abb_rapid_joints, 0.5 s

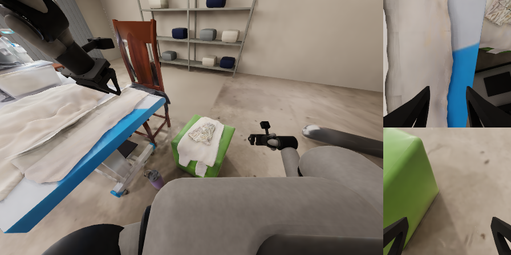R joints 19 28 22 -122 17 59 -17, 498 -371 -291, 67 1 -74, 0 -100 -1, 89. L joints -126 74 -99 -95 100 68 -13, 392 317 107, 38 -9 -92, -27 -96 -1, 40. Torso joints 336. Base. Camera 62 61 277, 69 -1 -72, -1 -100 0
T_ROB_R: MoveAbsJ [18.7,27.9,22.2,-122.2,16.7,59.1,-17.0], vmax, fine, tool0;
T_ROB_R: g_MoveTo 89.1;
T_ROB_L: MoveAbsJ [-126.0,73.5,-99.4,-95.4,99.5,68.0,-12.8], vmax, fine, tool0;
T_ROB_L: g_MoveTo 39.9;
Set_torso [336.4];
Set_base [0.0,0.0,0.0];

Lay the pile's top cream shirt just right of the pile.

T_ROB_L: MoveAbsJ [-125.1,71.6,-95.7,-91.2,95.8,68.5,-18.3], vmax, fine, tool0;
T_ROB_L: g_MoveTo 40.2;
